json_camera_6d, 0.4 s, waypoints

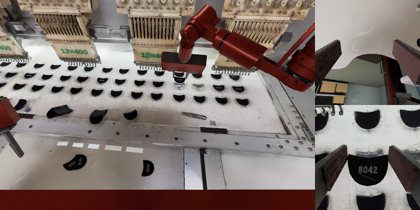R 107 -139 710, 7 18 98, 99 12 -9, 52. L -460 160 453, 22 89 39, 90 -35 28, 67. Base. Head 0 52. Camera 534, 0 -62 -78
{"right": {"position": [0.107, -0.139, 0.710], "rotation": [0.129, -0.977, 0.169, 0.990, 0.115, -0.087], "gripper": 0.052}, "left": {"position": [-0.460, 0.160, 0.453], "rotation": [-0.385, -0.286, 0.877, 0.895, -0.346, 0.281], "gripper": 0.067}, "base": [0.000, 0.000, 0.000], "head": [-0.001, 0.900]}

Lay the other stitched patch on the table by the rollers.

{"right": {"position": [0.027, -0.136, 0.667], "rotation": [-0.222, -0.974, 0.044, 0.963, -0.212, 0.164], "gripper": 0.048}, "left": {"position": [-0.460, 0.160, 0.453], "rotation": [-0.385, -0.286, 0.877, 0.895, -0.346, 0.281], "gripper": 0.067}, "base": [0.000, 0.000, 0.000], "head": [0.000, 0.900]}
